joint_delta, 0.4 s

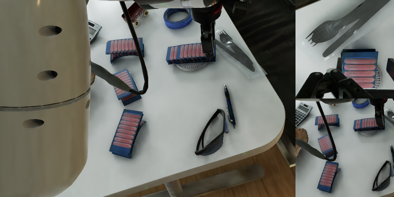R joints -20 38 11 -106 -8 143 -98, 622 -105 48, -2 1 -100, -100 -4 2, 70. Camera -17 -219 717, 54 31 -78, 18 -95 -25

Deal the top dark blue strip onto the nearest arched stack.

R502517497507490521494499
